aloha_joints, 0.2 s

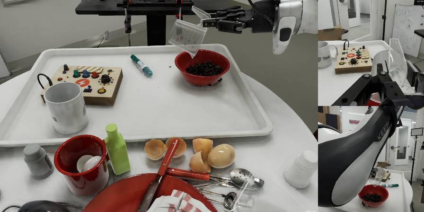R joints 24 70 19 -71 -59 59 -21, 494 127 189, -21 -97 -13, -98 21 0, 26. Camera 1119 11 426, -76 -1 -65, -1 100 0
[0.417, 1.217, 0.334, -1.236, -1.026, 1.031, -0.367, 0.32]

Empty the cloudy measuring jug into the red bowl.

[0.241, 0.971, 0.426, -1.551, -0.977, 1.268, -0.301, 0.00]
